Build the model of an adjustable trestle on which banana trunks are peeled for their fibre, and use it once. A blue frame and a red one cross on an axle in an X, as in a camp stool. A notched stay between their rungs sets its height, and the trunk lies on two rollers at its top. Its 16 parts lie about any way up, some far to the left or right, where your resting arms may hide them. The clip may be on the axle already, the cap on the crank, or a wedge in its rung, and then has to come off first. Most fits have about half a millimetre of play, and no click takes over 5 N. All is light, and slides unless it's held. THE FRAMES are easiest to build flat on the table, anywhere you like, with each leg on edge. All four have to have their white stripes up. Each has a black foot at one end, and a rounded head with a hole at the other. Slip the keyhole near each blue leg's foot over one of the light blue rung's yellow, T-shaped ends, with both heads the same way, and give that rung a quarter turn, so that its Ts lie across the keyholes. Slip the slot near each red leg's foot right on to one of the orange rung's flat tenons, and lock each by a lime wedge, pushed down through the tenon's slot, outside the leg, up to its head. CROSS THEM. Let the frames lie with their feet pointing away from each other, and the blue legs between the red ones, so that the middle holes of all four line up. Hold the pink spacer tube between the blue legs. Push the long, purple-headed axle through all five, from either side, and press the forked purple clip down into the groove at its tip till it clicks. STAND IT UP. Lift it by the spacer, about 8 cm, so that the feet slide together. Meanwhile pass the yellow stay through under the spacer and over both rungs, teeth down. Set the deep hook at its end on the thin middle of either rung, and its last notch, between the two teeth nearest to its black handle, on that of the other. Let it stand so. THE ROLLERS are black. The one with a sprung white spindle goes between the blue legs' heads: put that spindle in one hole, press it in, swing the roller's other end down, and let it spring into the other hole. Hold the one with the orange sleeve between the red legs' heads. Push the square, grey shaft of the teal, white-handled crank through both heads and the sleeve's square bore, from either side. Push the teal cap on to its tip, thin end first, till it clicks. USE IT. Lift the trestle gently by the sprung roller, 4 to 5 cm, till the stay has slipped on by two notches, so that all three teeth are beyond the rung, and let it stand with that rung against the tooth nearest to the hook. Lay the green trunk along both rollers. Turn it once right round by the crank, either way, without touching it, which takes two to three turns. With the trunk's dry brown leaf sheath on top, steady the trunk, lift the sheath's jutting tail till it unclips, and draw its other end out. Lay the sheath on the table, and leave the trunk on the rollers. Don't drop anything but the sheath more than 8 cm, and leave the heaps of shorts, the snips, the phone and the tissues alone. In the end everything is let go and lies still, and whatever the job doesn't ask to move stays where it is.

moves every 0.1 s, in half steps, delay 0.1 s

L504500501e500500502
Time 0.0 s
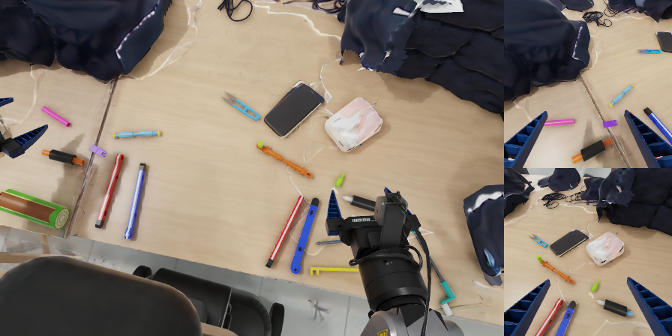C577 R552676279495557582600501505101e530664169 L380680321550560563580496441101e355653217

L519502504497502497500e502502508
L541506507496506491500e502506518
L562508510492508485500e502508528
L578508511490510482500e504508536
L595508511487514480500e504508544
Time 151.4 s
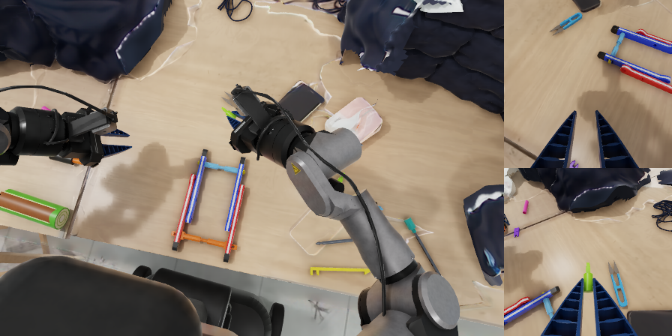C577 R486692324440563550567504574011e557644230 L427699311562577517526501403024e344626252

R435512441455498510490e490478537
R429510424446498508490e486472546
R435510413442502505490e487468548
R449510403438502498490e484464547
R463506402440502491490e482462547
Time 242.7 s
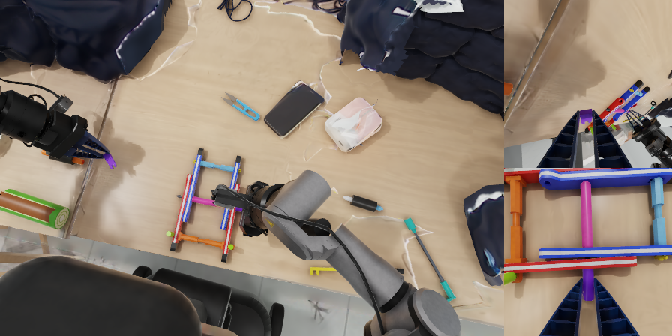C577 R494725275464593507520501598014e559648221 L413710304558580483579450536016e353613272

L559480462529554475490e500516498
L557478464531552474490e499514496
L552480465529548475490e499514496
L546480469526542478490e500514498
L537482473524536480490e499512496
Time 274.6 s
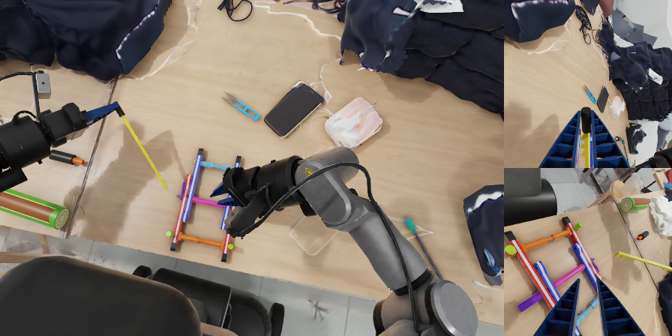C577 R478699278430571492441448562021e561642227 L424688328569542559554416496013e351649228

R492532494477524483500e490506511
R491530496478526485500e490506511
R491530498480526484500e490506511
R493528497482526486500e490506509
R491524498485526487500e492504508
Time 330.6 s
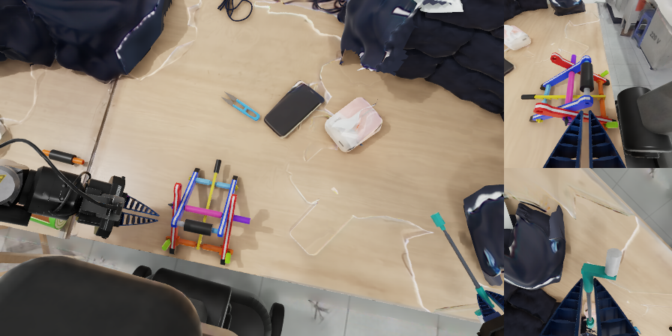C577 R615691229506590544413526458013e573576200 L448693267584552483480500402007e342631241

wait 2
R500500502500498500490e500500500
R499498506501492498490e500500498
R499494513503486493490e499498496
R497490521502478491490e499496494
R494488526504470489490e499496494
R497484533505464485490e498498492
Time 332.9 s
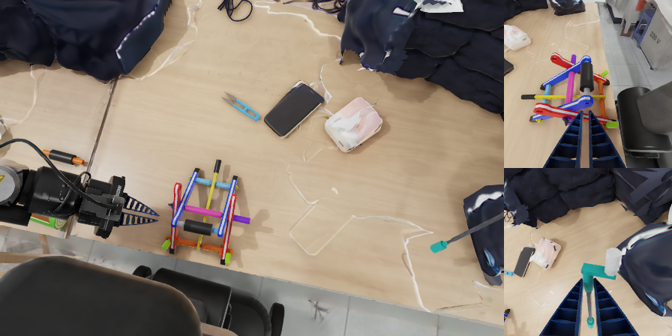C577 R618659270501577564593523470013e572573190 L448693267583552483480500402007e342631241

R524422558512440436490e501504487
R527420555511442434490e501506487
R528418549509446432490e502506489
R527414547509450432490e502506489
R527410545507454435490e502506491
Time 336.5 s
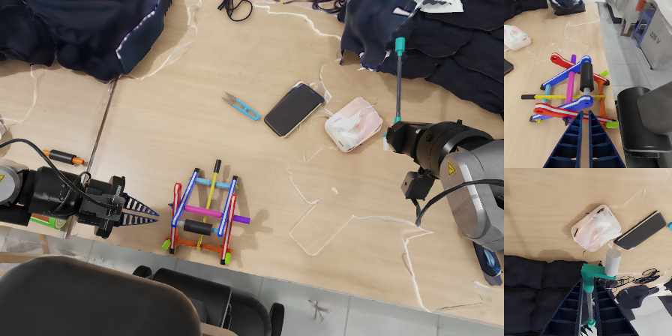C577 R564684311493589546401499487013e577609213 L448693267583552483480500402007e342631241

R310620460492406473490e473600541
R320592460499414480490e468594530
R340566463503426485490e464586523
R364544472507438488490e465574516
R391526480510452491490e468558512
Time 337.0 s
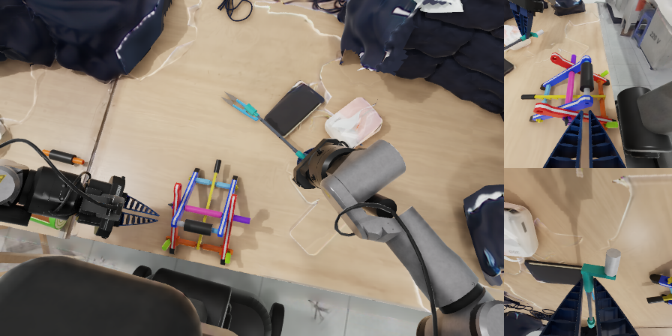C577 R525705303483592536434517427013e571629222 L448693267583552483480500402007e342631241

R420516484507466494490e475544506
R453508490503482497490e484526504
R481502496502494500490e494510499
R495500497
hold
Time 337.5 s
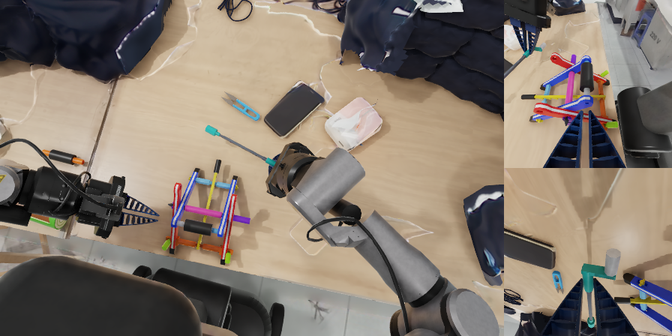C577 R511708301479591537452523415013e566638223 L448693267583552483480500402007e343631242

hold
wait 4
L509496537515502501500e506504517
L527482617549506499500e518510549
L545456676575510495500e530510575
L544446646562508494500e529508563
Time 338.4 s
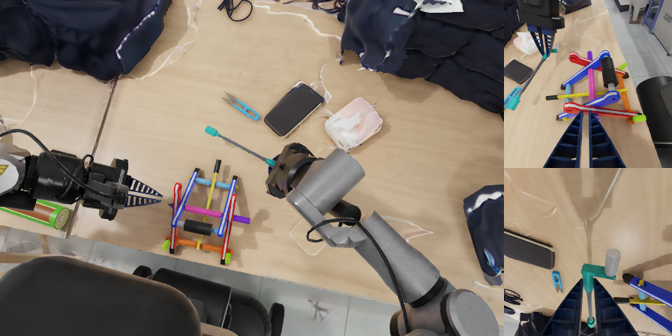C577 R511708301479591537452523415013e566638223 L452689288583556497476530408007e344632247

L526468566526504496500e515504529
L511490512
L506498499
L506498499
L506498499
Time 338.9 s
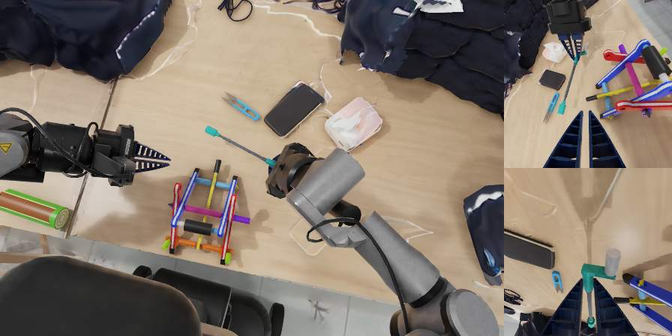C577 R511708301479591537452523415013e566638223 L454685296584555502475541412007e347632254

L505498497
L504500499
hold
hold
hold
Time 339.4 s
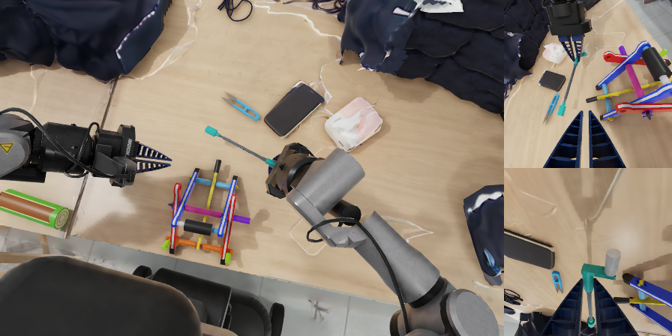C577 R511708301479591537452523415013e566638223 L455685296584554501475541412007e349634255

L503506514506500501500e505506503
L513524548520502499500e519528512
L528546584535504500500e541550525
L541562597542508503500e560560535
L549568589542512505500e569558539
L549560569536512506500e563546535
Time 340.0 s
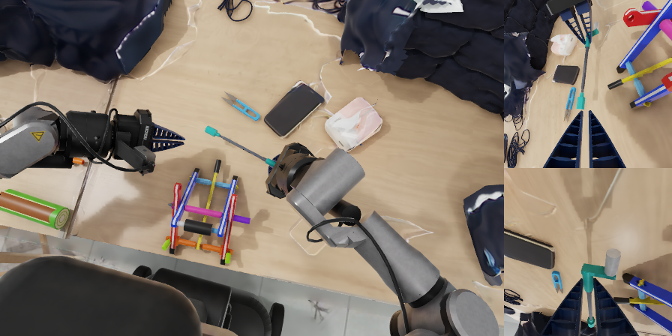C577 R511708301479591537452523415013e566638223 L462698315583554513469565431007e357643259

L536540539522508505500e544526523
L516514515509504502500e519510510
L503502503
hold
hold
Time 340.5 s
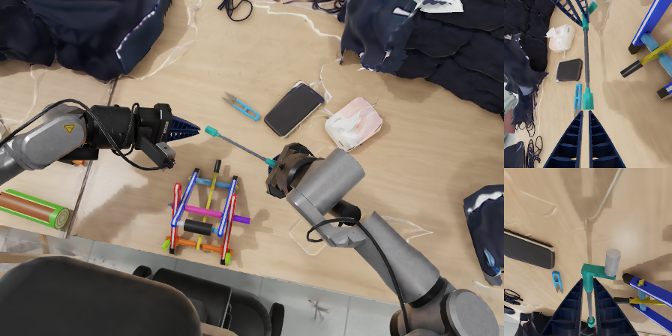C577 R511708301479591537452523415013e566638223 L467703320583554515464571439007e365648263

hold
L507506503500498500528
L513510501500498498528
L515512501500500498515
L511512502
L511510502500498498500
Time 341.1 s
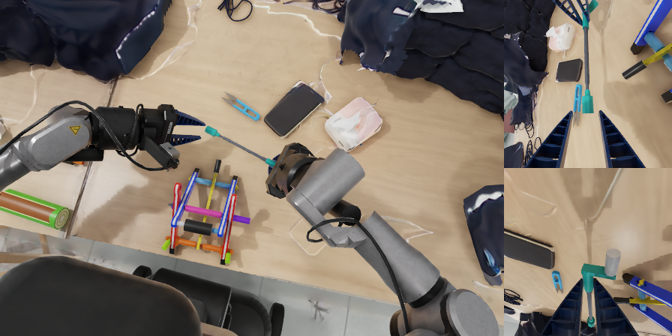C577 R511708301479591537452523415013e566638223 L469705321583554515465571439034e366650263

L510510500
L508510500
L506510501
L509506502
L509504502
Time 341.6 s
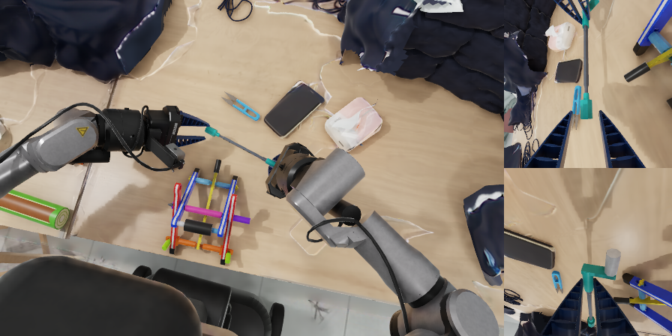C577 R511708301479591537452523415013e566638223 L471707321583553516467571438034e368651263

L509504502
L506506501
L508506500
L509506502
L509506502
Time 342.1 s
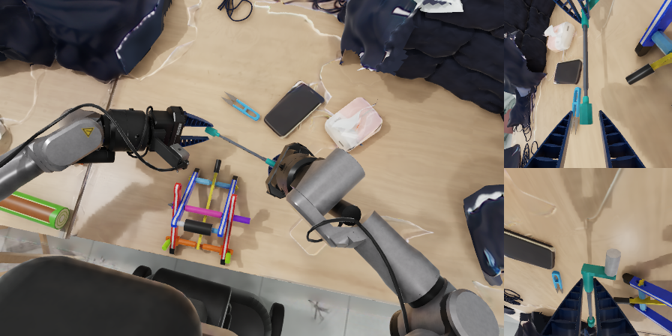C577 R511708301479591537452523415013e566638223 L474708321583553516466571438034e370652264

L507506503
L507506503
L507504503
L504502501502500500465
L502500500502500500465
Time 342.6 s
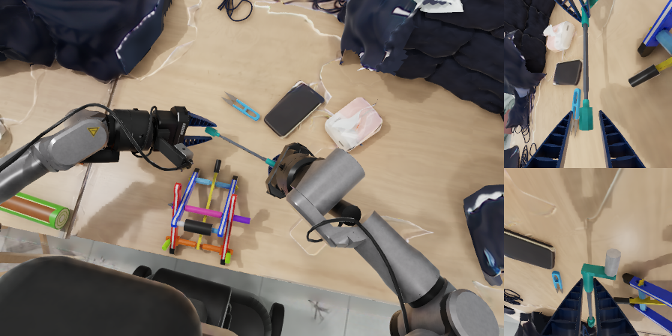C577 R511708301479591537452523415013e566638223 L475709322583553516467571438027e372653265

L500502498500500500480
L500502498500500500483
L500502498500500500483
L500502498500500500483
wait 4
L495500503
L489500505
L489500507
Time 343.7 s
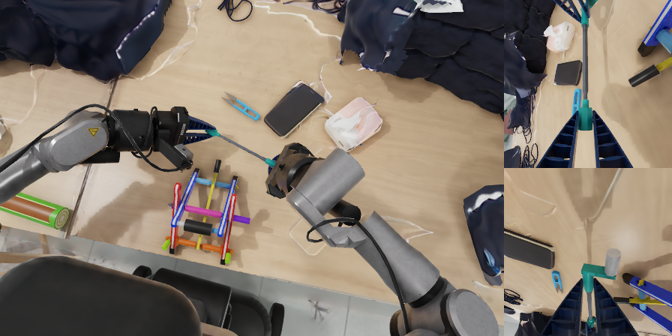C577 R511708301479591537452523415013e566638223 L475709321584552516467572439017e372653264

L486502509
L482502512
L482502512
L482502512
L480502513
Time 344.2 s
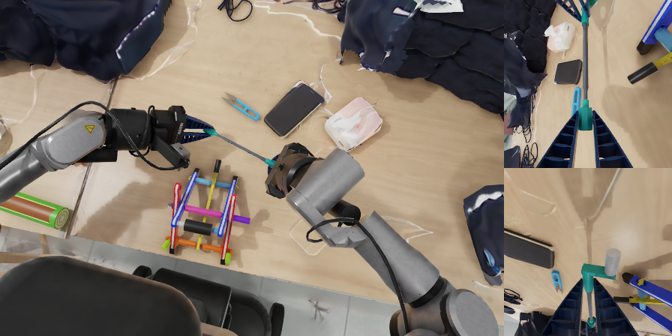C577 R510708301478591537452523415013e566638223 L474709322584552515467572439017e371653264

L481502515
L482500512
L484500512
L482500512
L482500512
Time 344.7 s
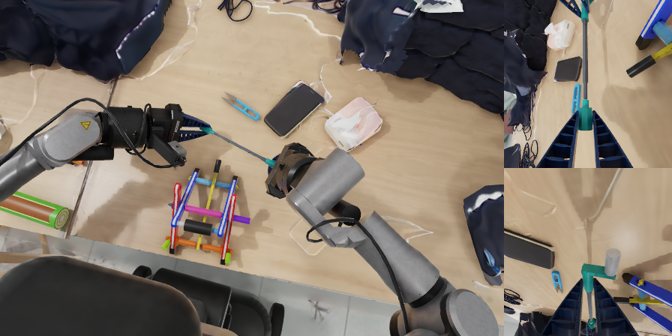C577 R511708301479591537452523415013e566638223 L471709323584552515467572439017e371653264

L482500512
L482500512
L482500512
L482500512
L484500512
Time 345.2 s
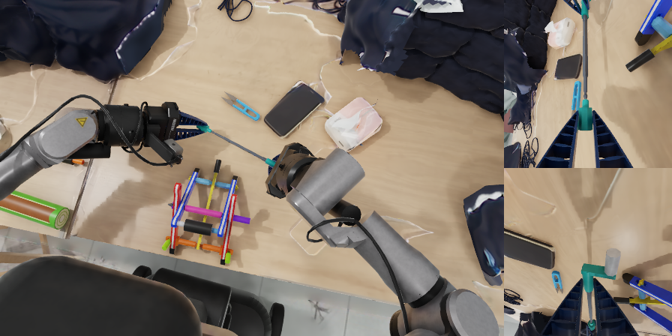C577 R511708301479591537452523415013e566638223 L469709324584552515467572439017e370653264

L486500511
L490500509
L490500509
L490500509
L490500509
L495500503
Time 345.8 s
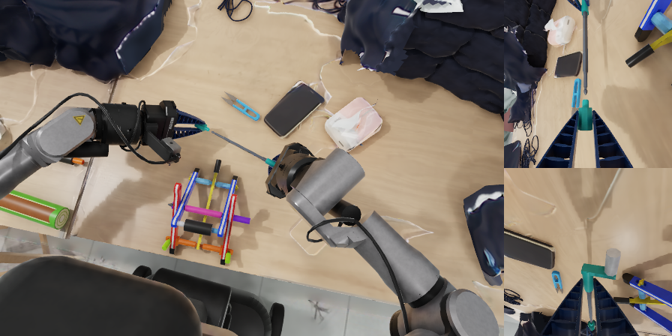C577 R511708301479591537452523415013e566638223 L468709325584553516467572439017e370653264

hold
hold
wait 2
L494496493494500501490e494494501
L478486474485502506490e478480503
L458476450474506510490e459462501
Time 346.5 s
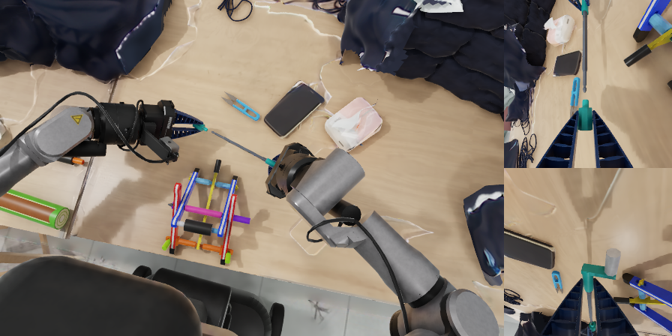C577 R511708301479591537452523415013e566638223 L466708323583555513465567434017e367650264

L443472431467506516490e449450500
L435472425466504520490e450446497
L441478432472504519490e458452495
L461486454482502512490e472468496
L485494481493502506490e489486498
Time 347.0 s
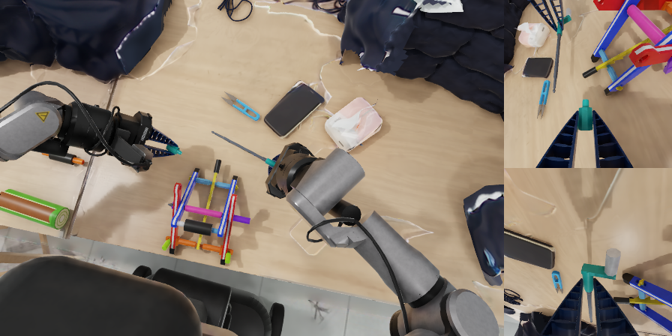C577 R511708301479591537452523415013e566638223 L452703306574567494455542421017e358640264

L497498495
hold
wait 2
L461556464481498515490e500508492
L383648384446498541490e499522478
L363660351437498546490e498526472
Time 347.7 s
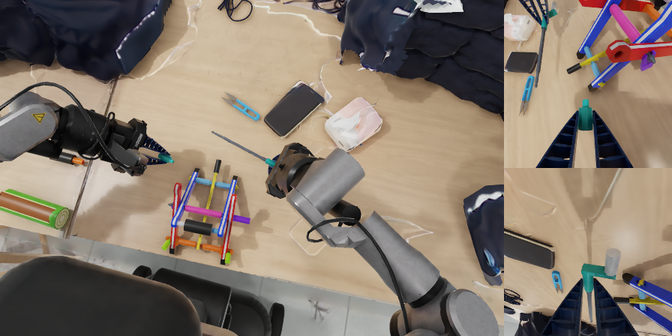C577 R511708301479591537452523415013e566638223 L440716296563575481451520415017e357639263

L433580413466498522490e500516484
L493516479492500502490
L508500498
L508500498
L508500498
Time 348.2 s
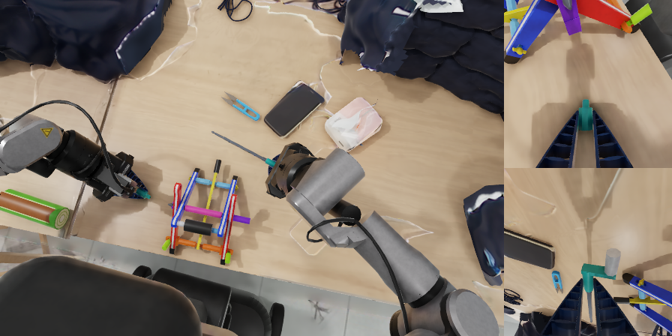C577 R511708301479591537452523415013e566638223 L430726285555578470450502413017e356642260

L508500498
L506500499
hold
hold
hold
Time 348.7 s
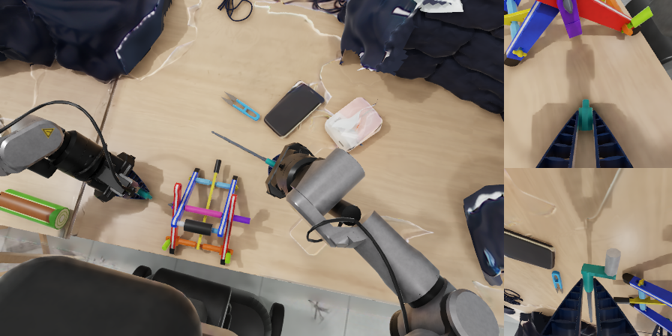C577 R511708301479591537452523415013e566638223 L431726285556577470450502413017e357642260

hold
L500500502500500500514
L500500500500500502512
L500500500500500502509
hold
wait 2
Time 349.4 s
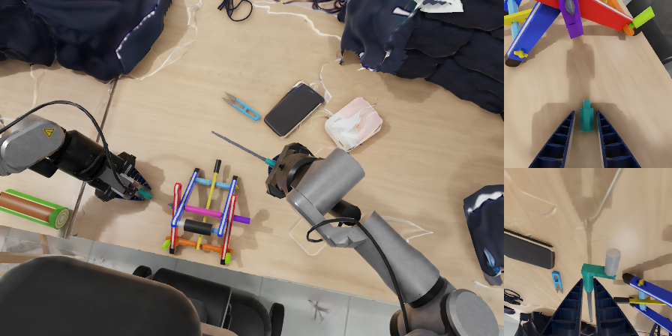C577 R511708301479591537452523415013e567636223 L431726285556577470450502413028e356641260

R500456500 L498460500
R500412500 L498420500
R508428500502498501490 L495432505502500500527
R514470489502494501490 L495460503502500500527
R519494477499494502490 L494472501500500502514
R517494476 L494472501
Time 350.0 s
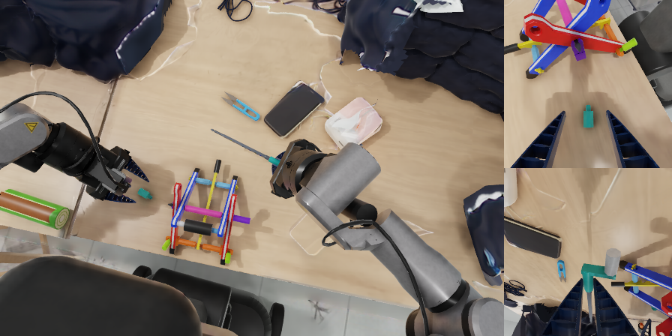C577 R513696298476591535454521414013e570631221 L432713285556577470450502413054e352635261

R519494477499496502490 L497470503
R515494476499494502490 L497470503
R518494479499496502490 L497472503
R515496478499496502490 L497484503
R519498477498496500490 L497496503
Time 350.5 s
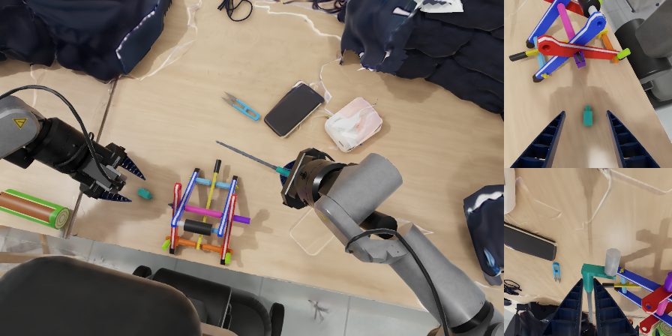C577 R517695292473591533457519412013e574626215 L432706285556577470450502413054e351632261

R517500476498494500490 L496500501
R517500476500494502490 L496498501
R517500476500496502490 L496498501
R519500475498496500490 L496500501
R517498476500494500490
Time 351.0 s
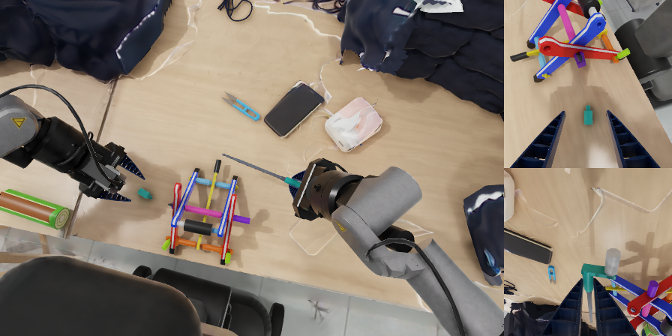C577 R522695286471591531462518409013e577622209 L431706285556577470450502413054e351631261

R512500483
R514500480500496500490
R515498478500494500490
R519500475500494500490
R515500476500494500490
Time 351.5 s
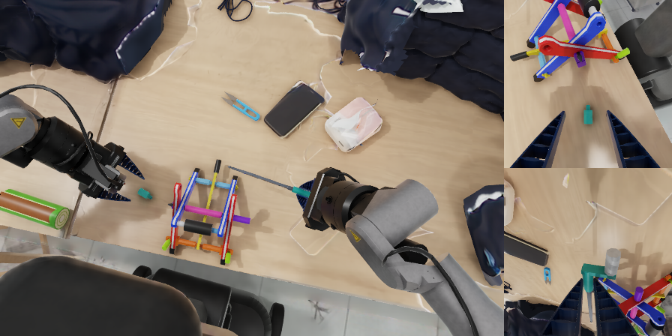C577 R525695280469590530467519408013e578617204 L431706285555578470450502413054e351631261

R515500478500494500490
R514500480500494500490
R514500480500496500490
R512500483500496500490
R511500485
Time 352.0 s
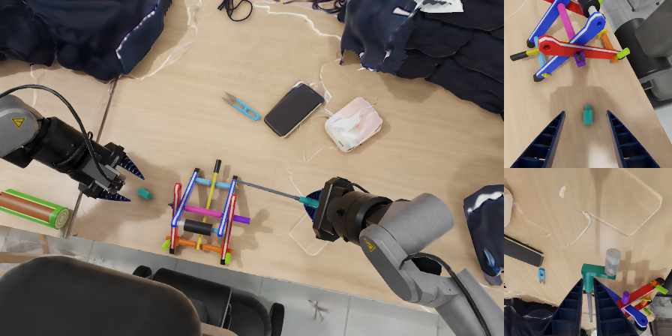C577 R529695275468590528472519406013e579612200 L431706285555578470450502413054e351631261

R506500492
R504502493500496500490
R504502491
R508504490500498500490
R508504490
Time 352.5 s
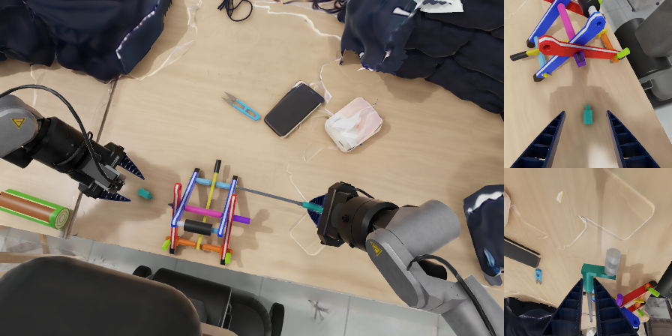C577 R531696273467590527474519405013e579610198 L431706285555578470450502413054e351631261

R506504492500498500490
R507502494
R507502494502498500490e502484500
R507502494e502484500
R506504490500498498490
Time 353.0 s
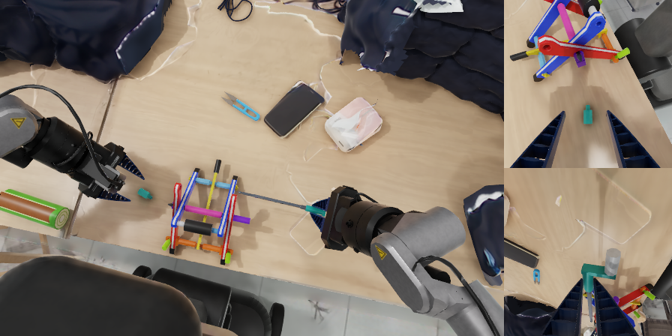C577 R532696272467590528476520405013e580608197 L431706285555578470450502413054e351631261

R502502491
R504504491500496500490
R504504491
R506504492
R506504490500498500490
